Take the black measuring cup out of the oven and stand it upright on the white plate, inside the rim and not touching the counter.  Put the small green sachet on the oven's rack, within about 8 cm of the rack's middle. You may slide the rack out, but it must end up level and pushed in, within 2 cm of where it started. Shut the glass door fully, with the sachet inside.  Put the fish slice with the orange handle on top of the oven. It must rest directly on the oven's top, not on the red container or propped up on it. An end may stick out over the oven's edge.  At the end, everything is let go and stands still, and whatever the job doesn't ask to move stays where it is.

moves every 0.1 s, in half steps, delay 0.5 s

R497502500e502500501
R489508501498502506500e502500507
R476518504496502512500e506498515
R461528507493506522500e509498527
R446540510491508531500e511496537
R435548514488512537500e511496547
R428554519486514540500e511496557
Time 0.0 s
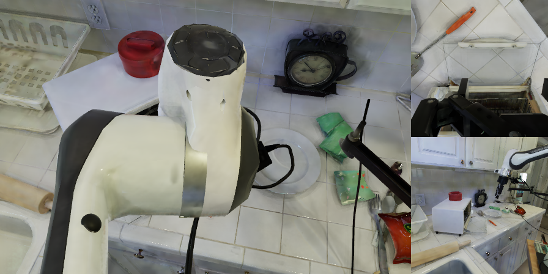C556 R486633321486597519417499444088e501554189

R423560523483516543500e506496566
R420562526484520546500e501496572
R422566530482526545500e496498576
R427568534481530543500e489500578
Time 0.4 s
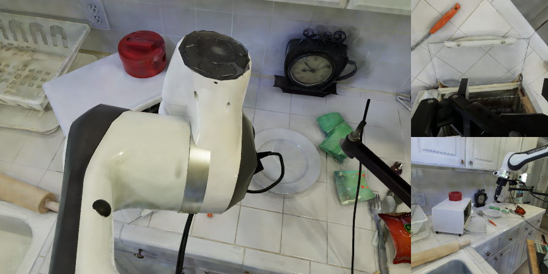C556 R479638321474595515416486448088e502554193

R432568537480534541500e480502579
R441568542482540539500e470502579
R453570547483544535500e461504574
R467570551483546530500e454506571
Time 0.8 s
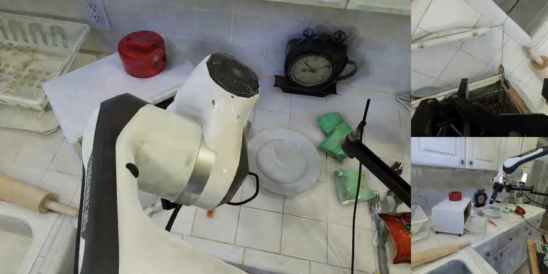C556 R466647323454588510418461459088e502554202

R480568553486550524500e446506564
R493564556488552518500e438508558
R505558558492552514500e433508549
R518552558494552511500e431510542
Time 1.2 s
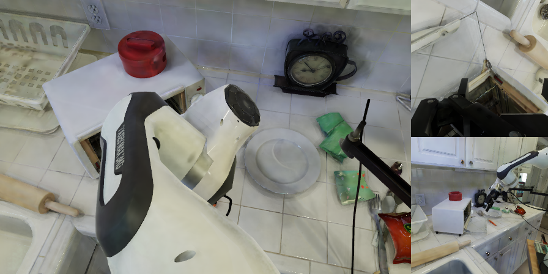C556 R455657328437577511423440481088e499554213

R529544559498554509500e430510533
R536532557501552506500e427510524
R540516555505552504500e423510513
R543504555507548501500e423508503
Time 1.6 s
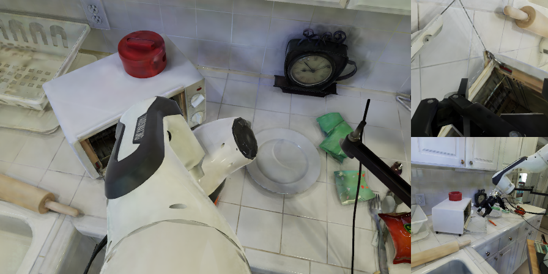C556 R452666335432569522430429505088e492555221

R545496549508544499500e427508498
R545488543511540499500e434508493
R543482539511536499500e441508491
R538478533511532499500e449508487
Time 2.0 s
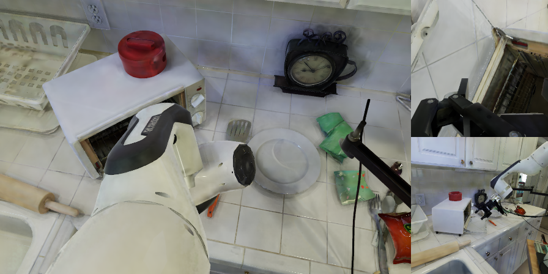C556 R456671343436566539439425525088e483556226

R533478526510526497500e459506488
R526482518510520497500e466504488
R520486513507514498500e476504491
R515492507504508498500e487502494
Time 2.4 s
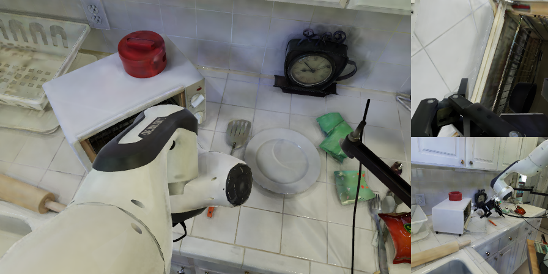C556 R461669349445563555446423535088e474557225

R510496503502504497500
R507496503
R506498502
R506498502
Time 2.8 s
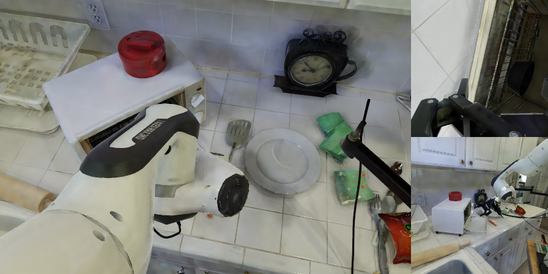C556 R465667353451561563451421537088e469557224

R504498501
hold
hold
hold
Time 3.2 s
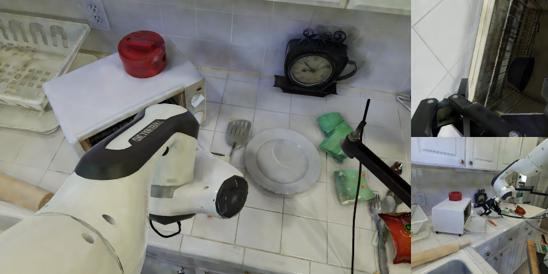C556 R465666353452561564450422537088e468558224

hold
hold
R491508508504502508460
R483516515506504515460
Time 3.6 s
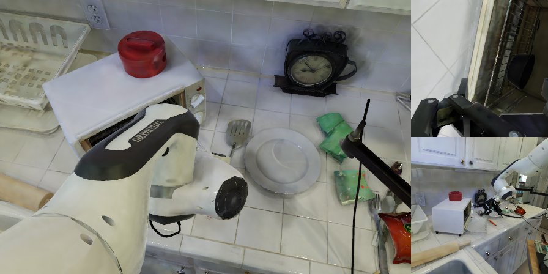C556 R466666353453561564451422538088e467558224

R470532525510504526460
R463542534511504534460
R461548543511506534468
R460556547511506532478
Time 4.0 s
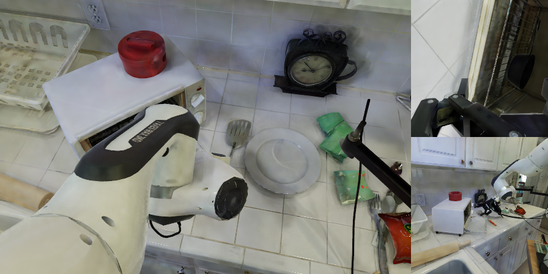C556 R466666353453560565451421537086e467558224

R459554554507502521486
R458552562503500512495
R462546564
R462542564
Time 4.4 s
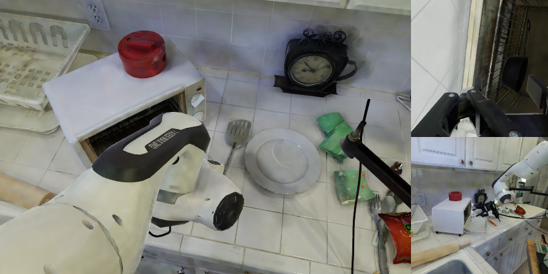C556 R460670357447548570466412534050e463561230

R469538555496498505500
R475534547496498505500
R484528533495498506500
R490520522495498506500
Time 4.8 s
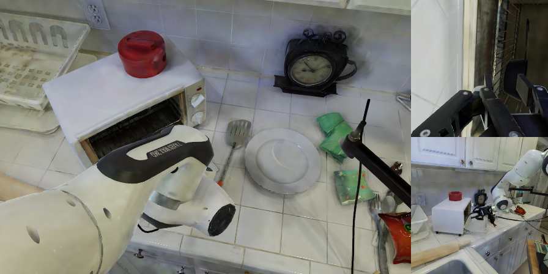C556 R455676363445540573473409530036e455568237

R493514515497498507500
R496510512497500507500
R494508511497500507464
R493508509495500509464
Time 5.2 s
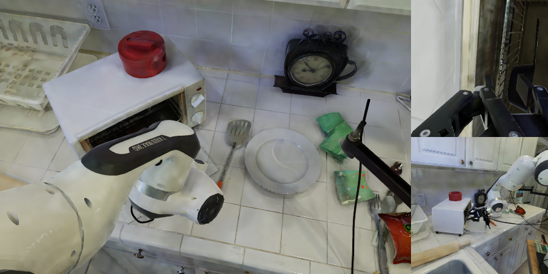C556 R451680369446541573472409530036e449574242

R494508508495498509466
R495508506497498507475
R499508504498498503484
R499504502499498502490
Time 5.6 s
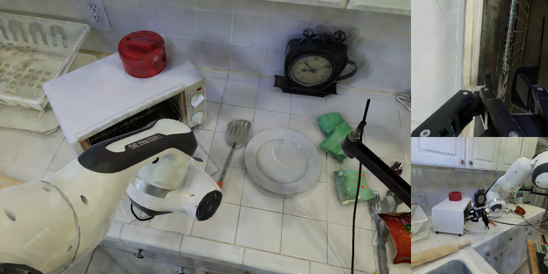C556 R451681370446541573471409530034e447576243

R507502482498500499490
R512498463498500499490
R524498445
R535498428
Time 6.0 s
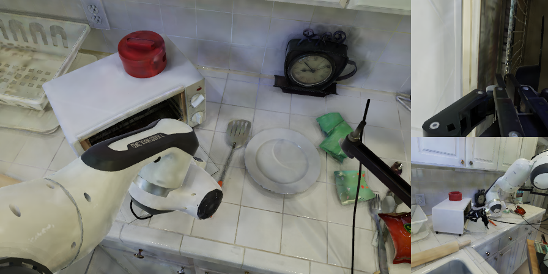C556 R450682371444540573475408531010e448577244

R543496414
R548498405
R550498402
R550498402
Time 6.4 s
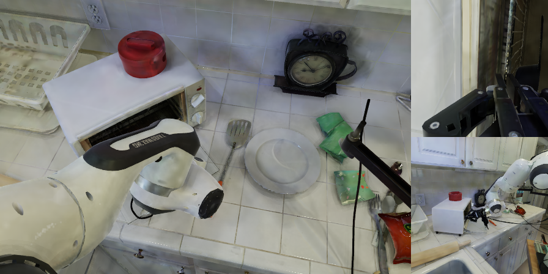C556 R450682371444540573476408531010e448576244

R549500401
R549500401
R549502401
R546502401
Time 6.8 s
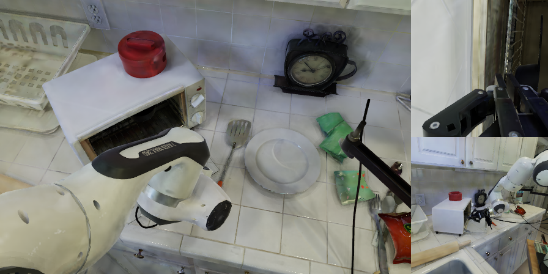C556 R455681363444540573476408531010e451573241

R542504408
R535504415
R524506432
R512506446
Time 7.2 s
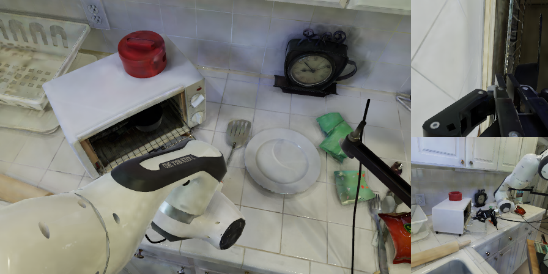C556 R461680354444540573476408532010e456568237

R505508458
R500508464
R498508468498496496523
R498508468498496496524
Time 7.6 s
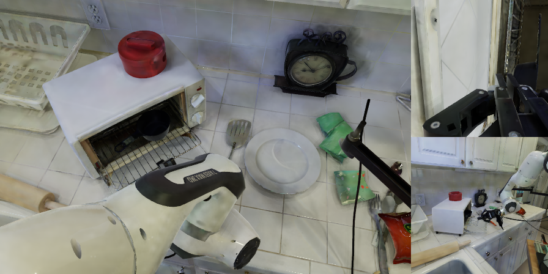C556 R467680347444540573476408532009e462564234

R510496452494498495523
R521478448494502495515
R518472458494502498507
R510470472488502498508
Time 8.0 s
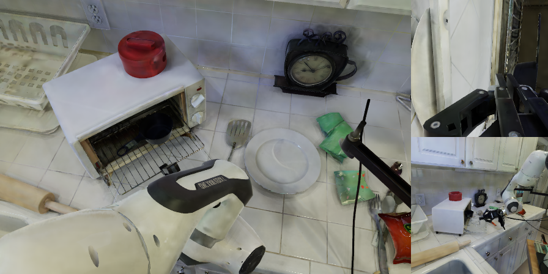C556 R468680345445539573476408531008e465562232

R504480483488502498508
R507470498478504490507
R508460512469506481500
R511446524463506473500
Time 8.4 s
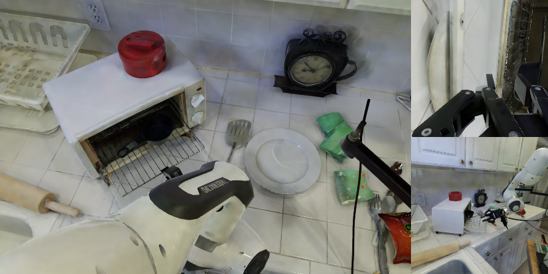C556 R472678340448545572470411535032e469559228

R512434540462508467500
R509430546462508464500
R504440559462510464500
R496450569465510467500
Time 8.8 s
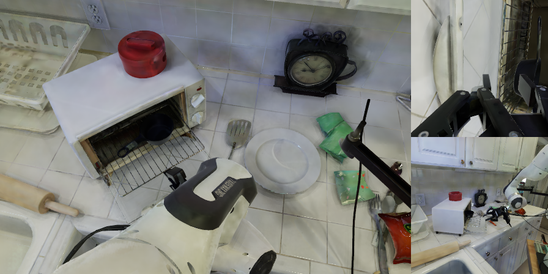C556 R474677336449553567469415544040e473556221

R492466558475508477500
R489478558481506482500
R492486552483506486500
R490490551483504489500
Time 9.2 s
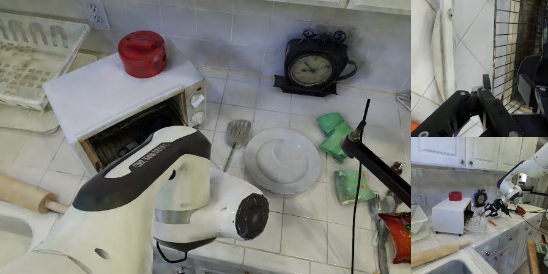C556 R476670340459574554457433560040e463558218

R485492544485504490500
R483494537485502493500
R486496527488502493500
R487498523489502494500
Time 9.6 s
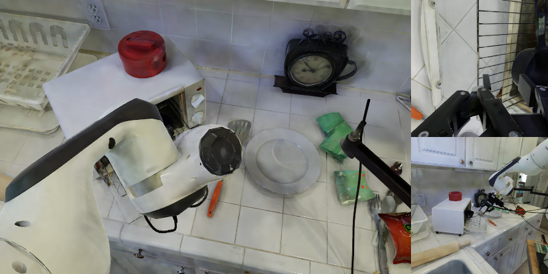C556 R474666348470584545451446569040e457560220

R485500522489502494500
R484502523487502494500
R484502523487502494500
R484502520488502496500
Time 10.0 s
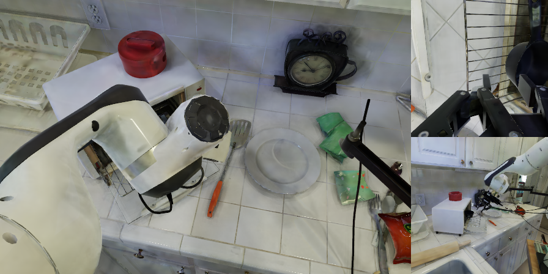C556 R474665353473588540450452572040e455563224

R486504514491502495500
R488504508493502497500
R488506506494502498500
R488506506493502499500
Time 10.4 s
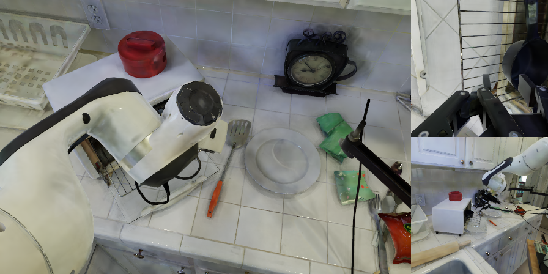C556 R473664355475590537449455573040e453564226

R486506504494502501500
R491504505
R495502503
hold
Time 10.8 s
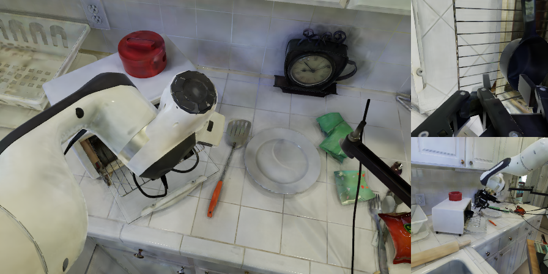C556 R473664357477590536448457574040e451566228

hold
hold
hold
hold
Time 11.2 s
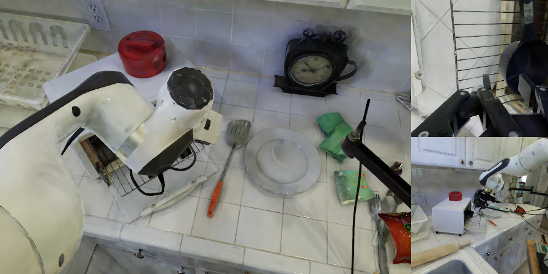C556 R471665357477591534449459575040e450567229

R490516510
R483532522
R480544528
R481550533
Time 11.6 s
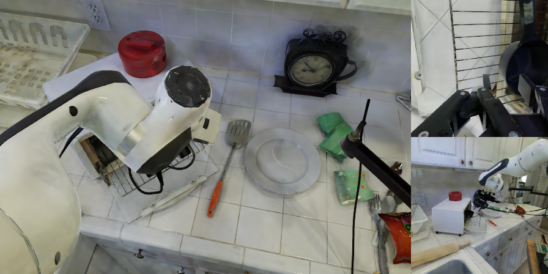C556 R472665357478591534449460576040e449568230

R487546533
R491542531506502499500
R496528525507502498500
R499516520507500498500
R502506517508500499500
